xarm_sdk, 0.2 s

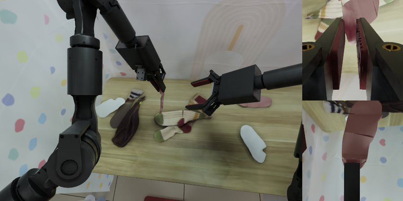R 542 -19 239, 12 73 -67, -99 17 0, 84. L 565 87 250, -6 -29 -95, 21 93 -30, 10. Camera 246 18 807, 42 15 -89, 12 -99 -11
right.set_servo_cartesian([541.7, -18.6, 239.0, 179.6, 47.9, -100.2])
right.set_gripper_position(836)
left.set_servo_cartesian([565.1, 86.6, 250.4, -162.5, 0.2, 167.3])
left.set_gripper_position(99)

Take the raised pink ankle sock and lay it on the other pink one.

right.set_servo_cartesian([542.0, -18.9, 239.2, 179.7, 47.9, -100.1])
right.set_gripper_position(847)
left.set_servo_cartesian([566.2, 79.3, 251.5, -161.9, 0.3, 169.4])
left.set_gripper_position(0)
